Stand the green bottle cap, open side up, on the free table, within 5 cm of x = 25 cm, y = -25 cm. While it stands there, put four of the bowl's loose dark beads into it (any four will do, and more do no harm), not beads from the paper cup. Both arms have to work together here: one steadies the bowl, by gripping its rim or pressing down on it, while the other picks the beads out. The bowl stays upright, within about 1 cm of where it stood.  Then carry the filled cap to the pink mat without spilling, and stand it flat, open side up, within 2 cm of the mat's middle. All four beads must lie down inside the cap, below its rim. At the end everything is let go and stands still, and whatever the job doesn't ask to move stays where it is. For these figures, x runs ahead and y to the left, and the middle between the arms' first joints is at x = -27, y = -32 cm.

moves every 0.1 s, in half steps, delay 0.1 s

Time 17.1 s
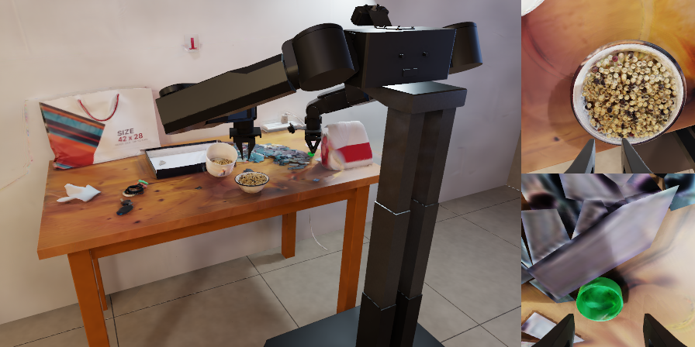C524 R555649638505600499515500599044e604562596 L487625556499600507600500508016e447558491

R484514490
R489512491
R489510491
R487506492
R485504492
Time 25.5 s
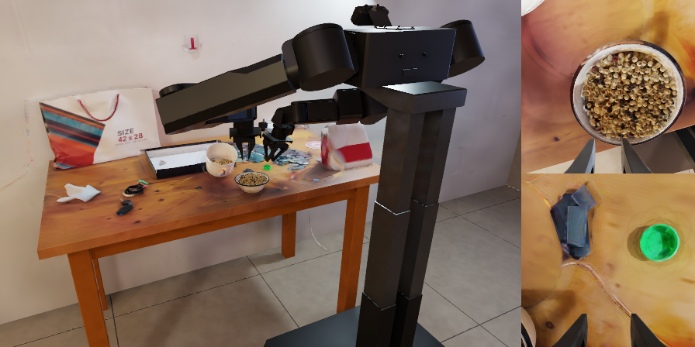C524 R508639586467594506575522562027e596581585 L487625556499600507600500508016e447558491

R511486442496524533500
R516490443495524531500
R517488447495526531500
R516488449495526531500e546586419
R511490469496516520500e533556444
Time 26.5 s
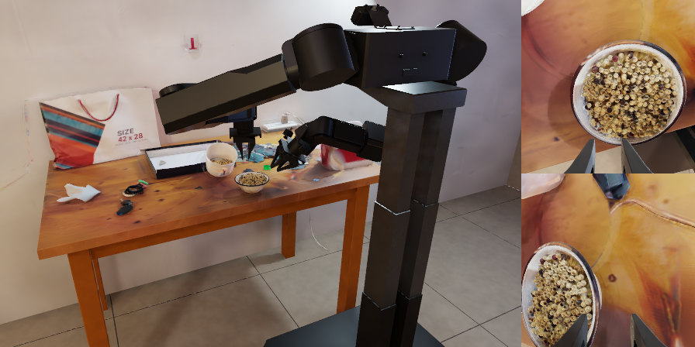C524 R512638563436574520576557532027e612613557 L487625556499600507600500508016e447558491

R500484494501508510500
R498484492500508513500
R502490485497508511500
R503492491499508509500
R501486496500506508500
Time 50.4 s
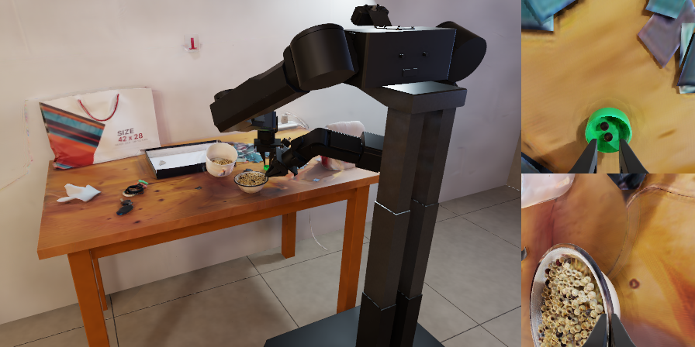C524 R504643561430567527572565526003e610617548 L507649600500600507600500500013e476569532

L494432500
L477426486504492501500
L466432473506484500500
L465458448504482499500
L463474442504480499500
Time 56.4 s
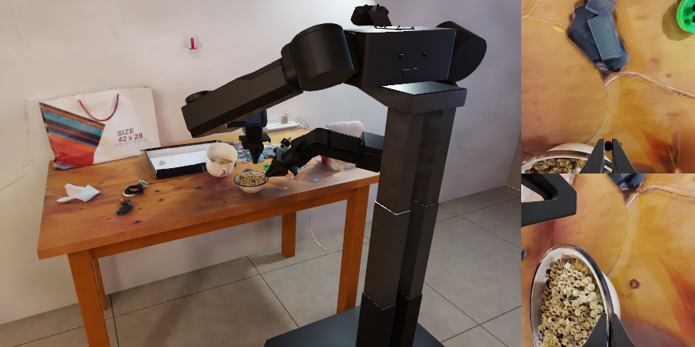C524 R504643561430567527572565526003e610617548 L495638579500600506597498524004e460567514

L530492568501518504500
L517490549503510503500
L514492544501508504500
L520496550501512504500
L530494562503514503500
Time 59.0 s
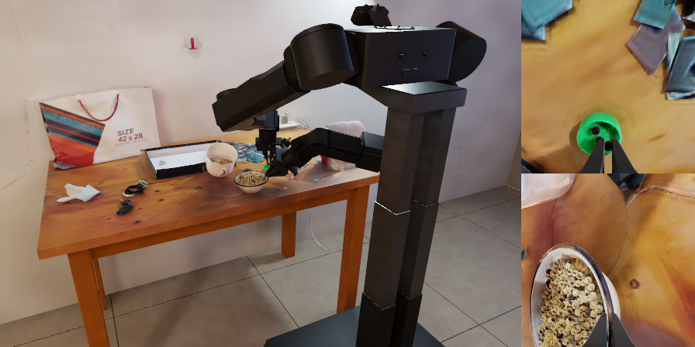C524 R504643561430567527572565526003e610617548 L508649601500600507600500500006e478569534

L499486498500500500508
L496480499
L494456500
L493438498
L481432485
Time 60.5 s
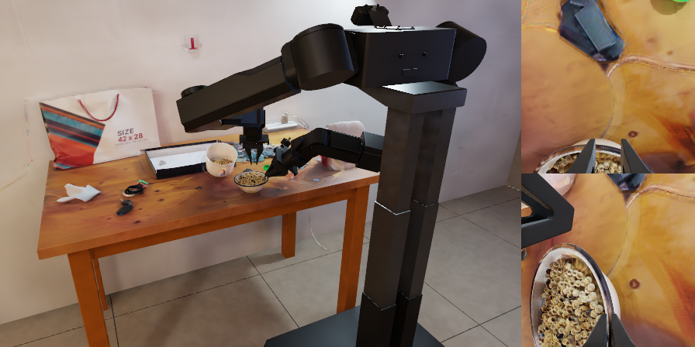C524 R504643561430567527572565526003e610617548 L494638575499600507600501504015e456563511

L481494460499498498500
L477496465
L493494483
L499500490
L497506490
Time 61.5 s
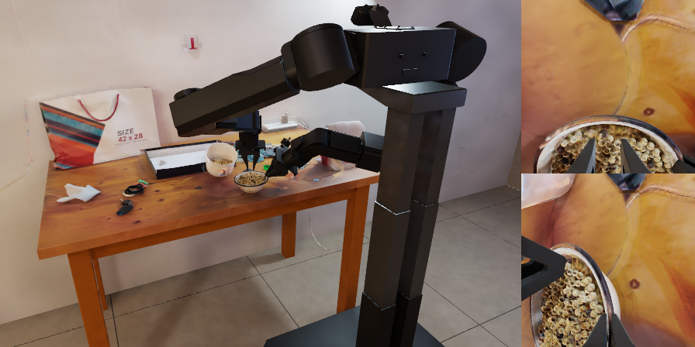C524 R504643561430567527572565526003e610617548 L491640567500600507600500504015e453563504

L495506497
L494502500
L492498500
L492498500
L492498502
L492498502
L492500500
L494500500
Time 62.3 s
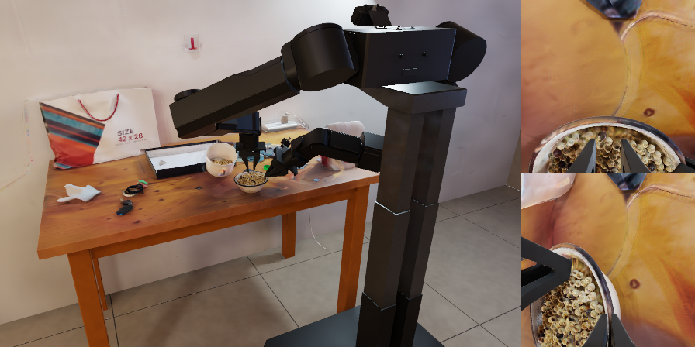C524 R504643561430567527572565526003e610617548 L491641566500600507600500504016e453564503

L496498499
hold
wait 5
L498504501
L499510503
L498514501
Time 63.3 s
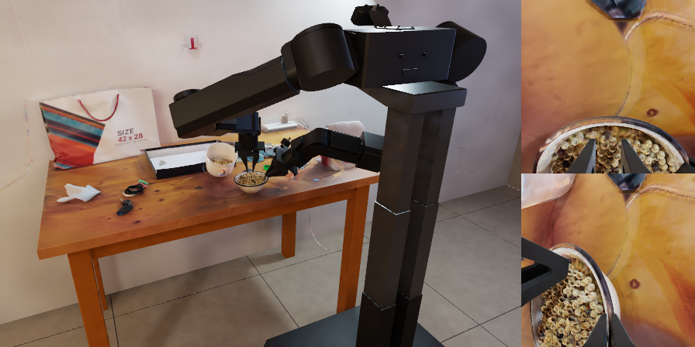C524 R504643561430567527572565526003e610617548 L490642566500600507600500504016e453564503

L500516500
L504514501
L505510503
L505506503500500500489
L507504502500500500489
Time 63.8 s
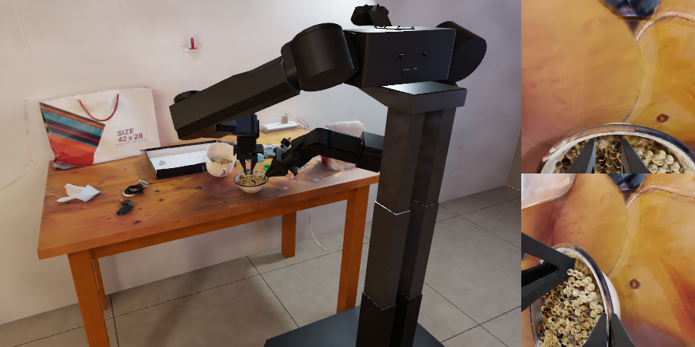C524 R504643561430567527572565526003e610617548 L489644566499600507600501505012e453565503

L509504501
L509504503
L509504503
L507502502
L504502501
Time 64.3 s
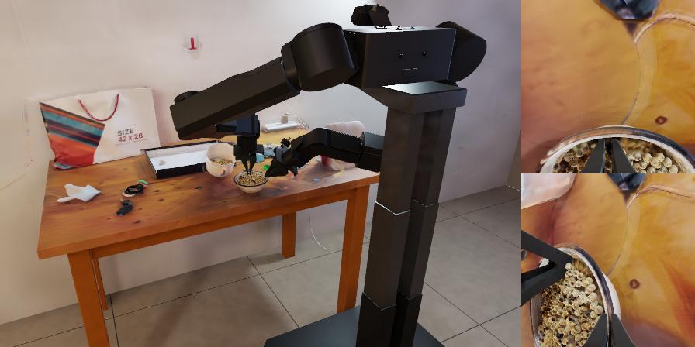C524 R504643561430567527572565526003e610617548 L489644566499600507600500505004e454565503

L504502501
L504502501
L504502501
L504502501
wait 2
L503492501
L502484499
L503466501
L501448504
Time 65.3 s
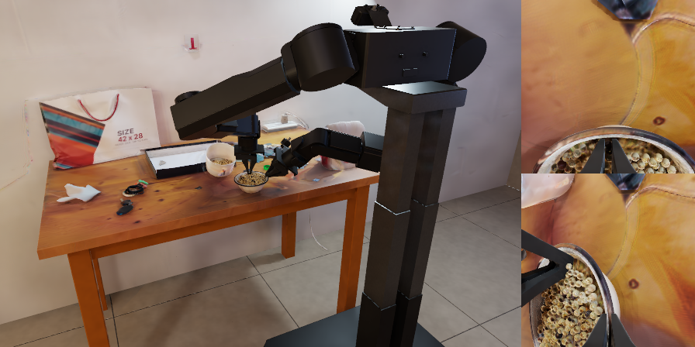C524 R504643561430567527572565525003e610617548 L490644566499600506600500505004e454565504

L511452530504504499500
L518462557504504501500
L528478571
L528484577
L517488574503500501500
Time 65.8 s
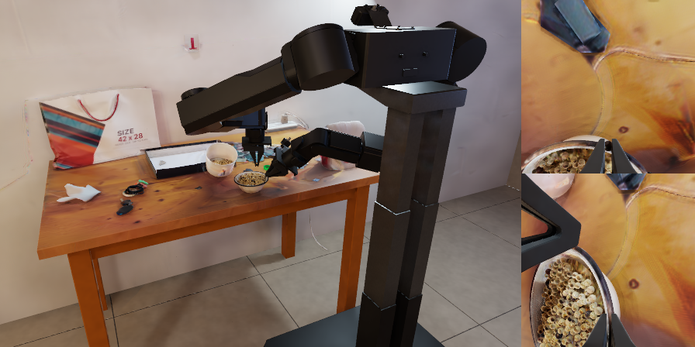C524 R504643561430567527572565525003e610617548 L499639577500600506600500501004e458564513

L500488548
L502488547
L509488556
L521486575501498502500
L516484558
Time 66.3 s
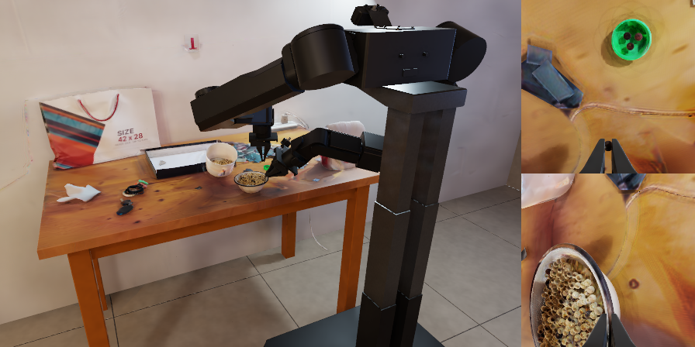C524 R504643561430567527572565525003e610617548 L505639590500600507600500500004e466566524

L502502546503498501500
L490518536
L494522533
L501512523
L494514508e510496512
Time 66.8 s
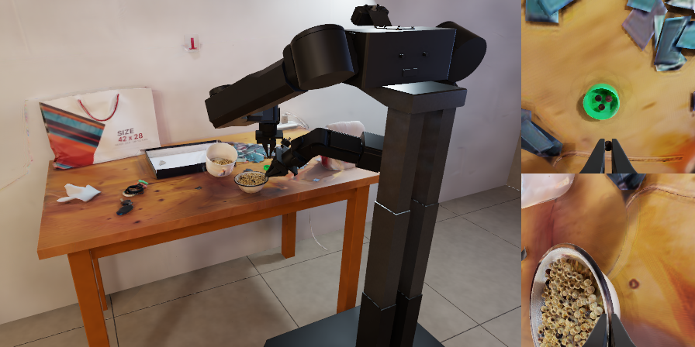C524 R504643561430567527572565525003e610617548 L508641599499600509600501499004e473566532

L485520500e503498503
L482522497497500503500
L487516500
L490518495
L490516495
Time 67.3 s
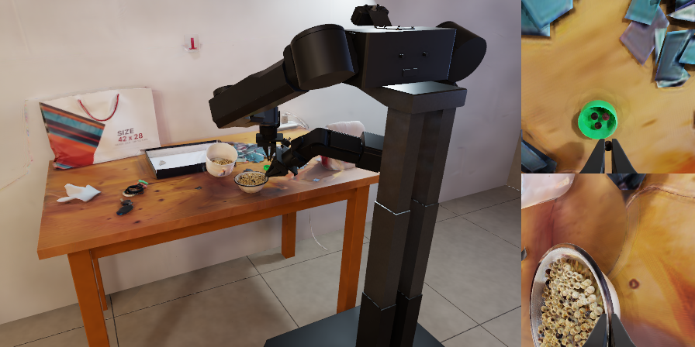C524 R504643561430567527572565525003e610617548 L508646601500600508600500499004e476567533

L490516495
L490516495
L490514495
L489510493
L490504495
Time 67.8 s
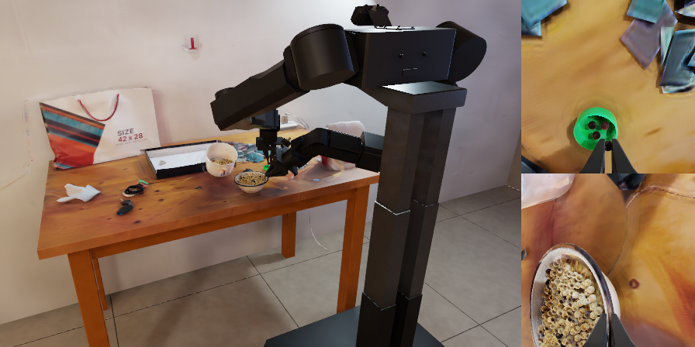C524 R504643561430567527572565525003e610617548 L508648600500600508600500499004e477569534

L490502495
L492502494
L490502495
L491500497
L493500498
L493500498
L493500498
L494498500
L496498499
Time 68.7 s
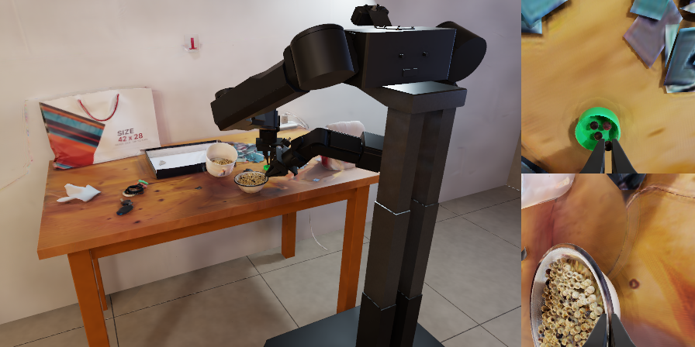C524 R504643561430567527572565525003e610617548 L508649600499600508600501499004e477569534

hold
hold
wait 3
L500498500500500500516
L500496500500500500516
L502488499500500500510
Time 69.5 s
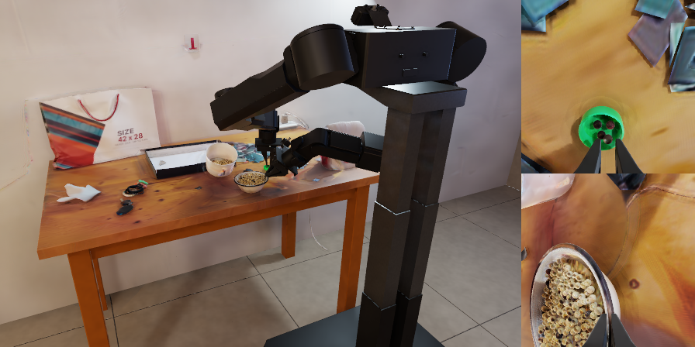C524 R504643561430567527572565526003e610617548 L507649600499600508600501499018e476568533

L502480499
R500500500500500500526 L504454501
R500500500500500500526 L504428507
R500500500500500500519 L495418497
L486424481
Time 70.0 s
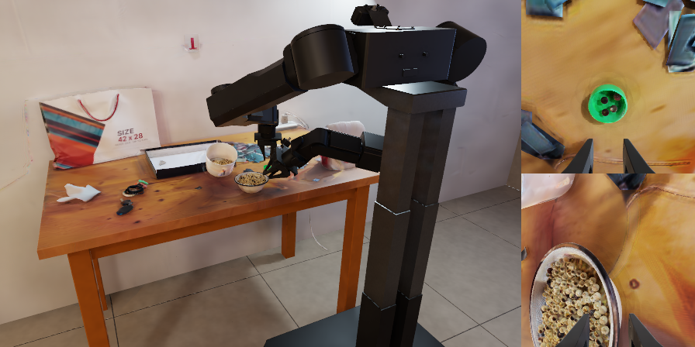C524 R504643561430567527572565526027e610617548 L506640598498600506600502501018e472564531

L488444476
R502498499e502494512 L482458470505500496500
R504496499e504494513 L479466458505498496500
R508494504 L466472446
R507492510 L479480465
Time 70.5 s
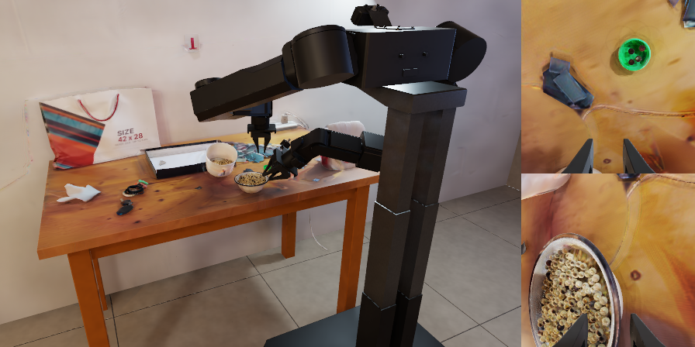C524 R504643560431567525572565525027e610617549 L497632587499600507600501502018e462559522

R508492506 L489480464501500497500
R510490505 L492478454503500497500e472480463
R511488503 L478478438503498497500e461474447
R509490503 L476486455
R511490501 L491482459503500501500
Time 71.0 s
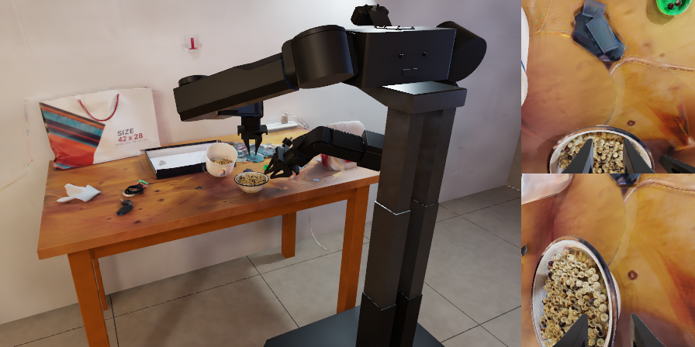C524 R506641560430567526572565525027e611617549 L490629574499600506600500506018e454555510

R515488500 L497480451
R518486498 L489482432502502499500
R527476498502498499500 L482488428
R535468498503498497500 L492488433502500499500
R524470516506494492521 L503496449
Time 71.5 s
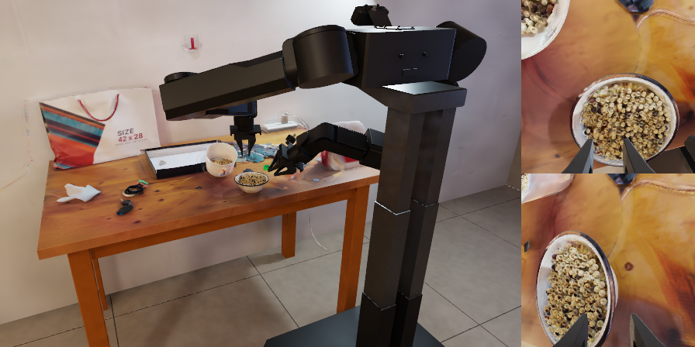C524 R511638559432569525574563525027e612615553 L486625561499600508600501509018e448552499

R506474534509488489521 L504498465
R494482563516484483512 L506498486
R496498575518484476500 L506500494
R497510585518484469500 L506502498
R497512585515482468500 L506502498
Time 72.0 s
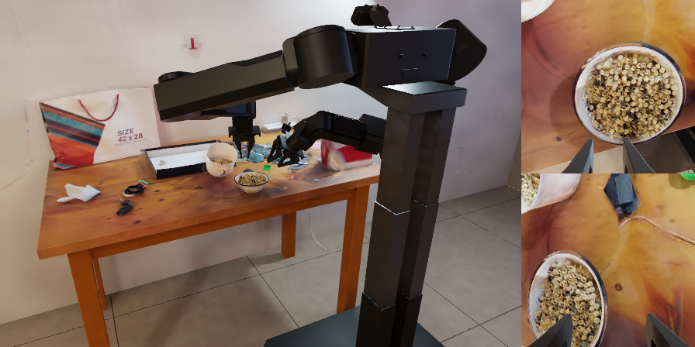C524 R510634568439576523577550541046e609604568 L486624557499600507600500509018e446551494

R496512589517482467500 L506502498
R497512593519484467500 L506502498
R499512590517484467500 L506502498
R496510589517484467500
R495508583516486470500
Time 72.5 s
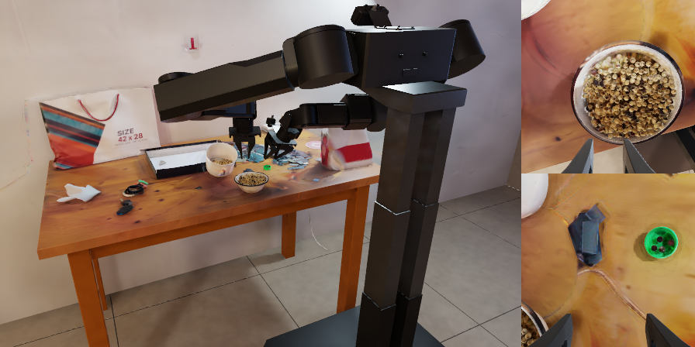C524 R508636587457587523577522561046e600584585 L487625556499600508600500508018e447551494

R489504573515488474500e457444516
R487502540508492487500e470472503
R490516528506496492500 Le500492506
R494526521505494488500 Le500490506
R492520521505496490500
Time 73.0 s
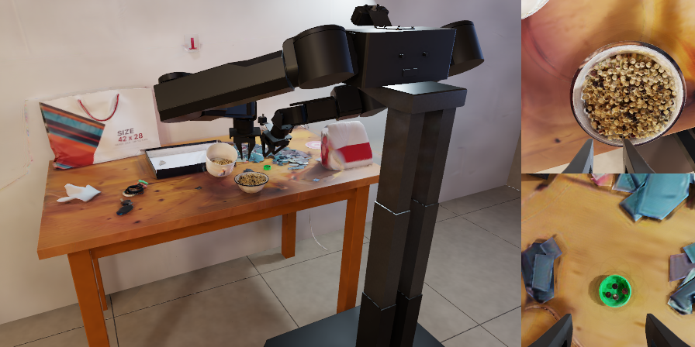C524 R508639599470591527572503569046e593573588 L487626556499600508600500508018e447551494

R491514511 L497490509
R493516504 L498492507
R495520497 L499496503
R494520494
R494522487
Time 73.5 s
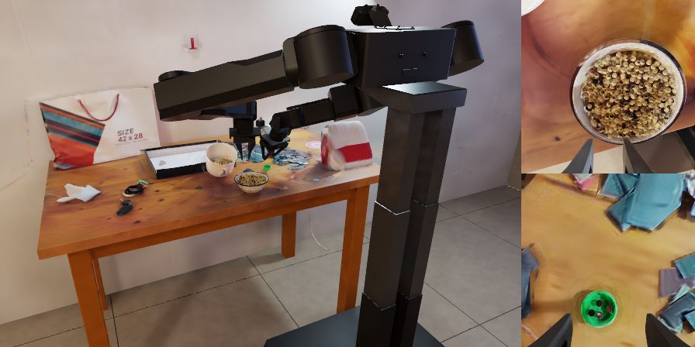C524 R507643603472592529571500570046e590573587 L487625556499600507600500508018e446550495

R495518489
R495516491
R493518492
R495516489
R494512487
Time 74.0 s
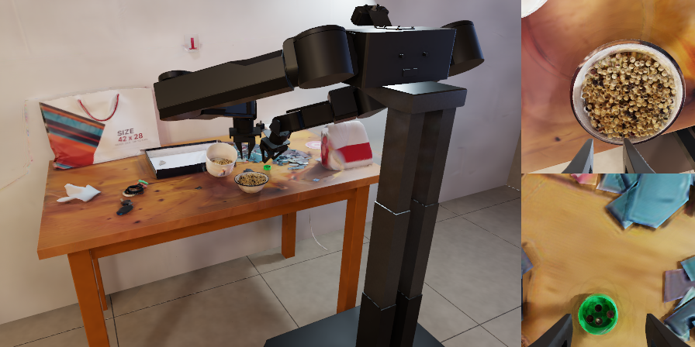C524 R507646603472592529571499570046e590574587 L487625556499600508600500508018e446550495

R493506490
R493504490
R493504490
R493504490
R495504491
R499504496
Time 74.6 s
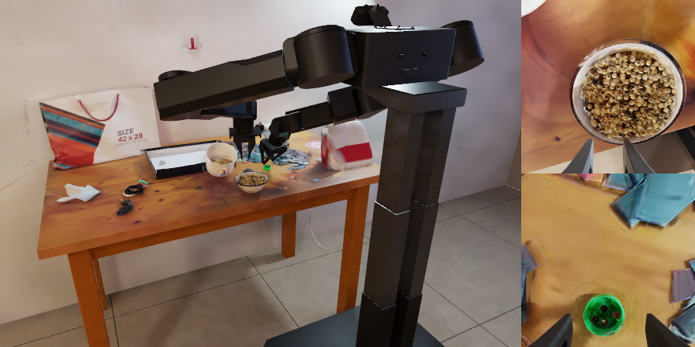C524 R506647602472592529571500571046e589575586 L487625556499600508600500508018e446550495

hold
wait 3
R499504496
R499508496
R498514494
R499516496
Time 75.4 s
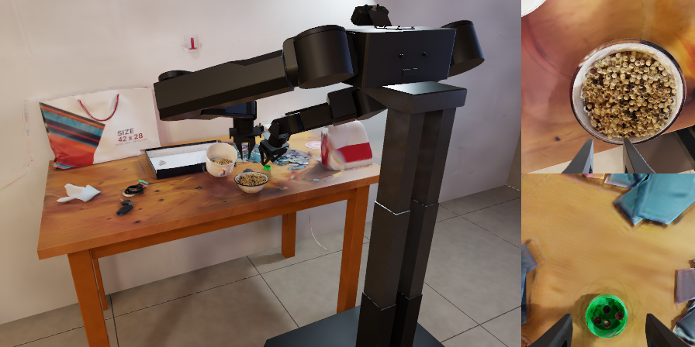C524 R506648602472592529571500570046e589575585 L487625556499600508600500508018e446550495

R499512498
R500512500
R500512500
R500512500
R500508500
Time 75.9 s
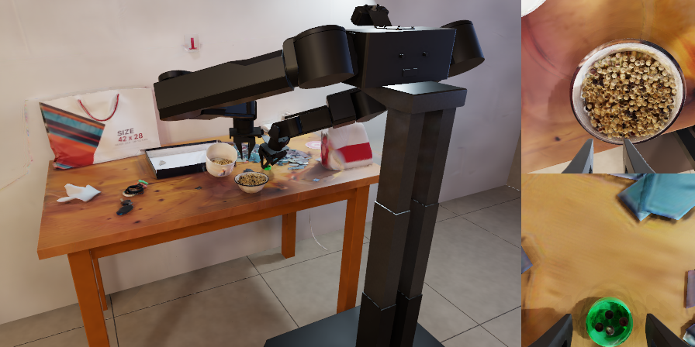C524 R506651601472592529571500570046e588577584 L487625556499600508600500508018e446550495

R500502500500500500477
R500500500500500500477
R500500500500500500487
hold
hold
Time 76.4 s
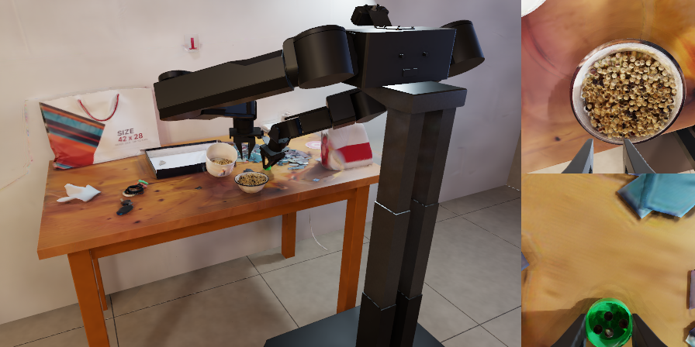C524 R506652601472592529571500570028e588577584 L487625556499600508600500508018e446550495

hold
R500500500500500500506
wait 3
R500494500
R500488500
R498472501
R497456503
R498434513
R504418526
R524432551503504503500
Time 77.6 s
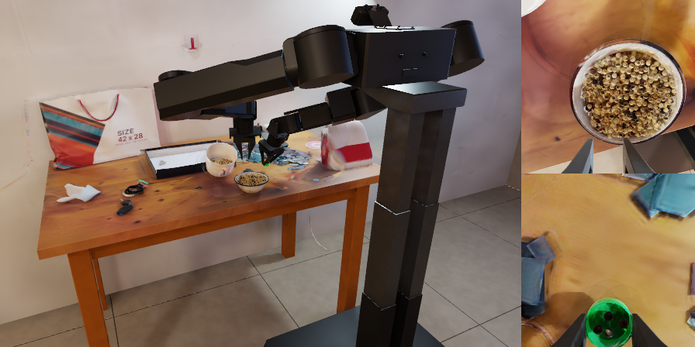C524 R505643600472592527571500571028e589574586 L487625556499600508600500508018e446550495

R540452567503506503500
R542472562500508500500
R541478565502508499500
R536480568503506503500
R548486581503508501500e549496516
